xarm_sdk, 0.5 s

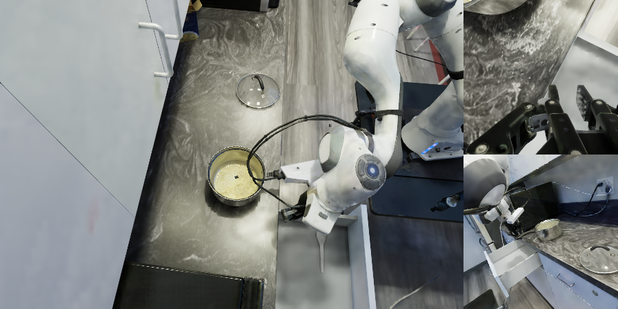R 509 374 65, 29 2 -96, -89 -37 -27, 25. Camera 667 629 939, 3 -45 -89, -100 -7 1
arm.set_servo_cartesian([508.9, 373.6, 65.3, -164.0, -5.2, -68.6])
arm.set_gripper_position(247)

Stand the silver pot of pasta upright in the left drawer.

arm.set_servo_cartesian([577.9, 281.2, 160.2, -165.6, -5.0, -55.2])
arm.set_gripper_position(251)
